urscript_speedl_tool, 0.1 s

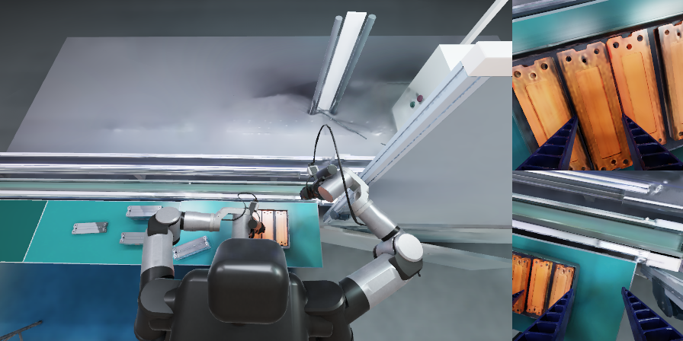R 215 1029 364, -19 95 27, 97 13 23, 61. L -26 1183 253, 19 96 21, 96 -13 -26, 56. Camera 1222, -2 90 43, 100 2 0

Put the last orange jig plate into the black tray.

speedl(in_tool([0.000, 0.000, 0.000, 0.00, 0.00, 0.00]), a=5) # right
rq_move(107) # right
speedl(in_tool([0.000, -0.003, 0.010, 0.00, 0.00, 0.00]), a=5) # left
rq_move(218) # left
